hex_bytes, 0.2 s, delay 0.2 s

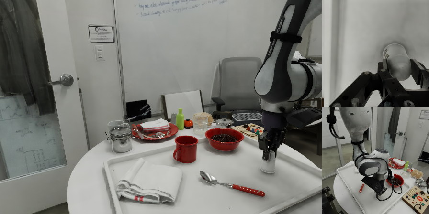R 359 344 594, -1 100 1, -85 0 -53, 35. Camera 407, -1 26 97, 100 4 0

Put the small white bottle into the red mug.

676942689800800800FEA
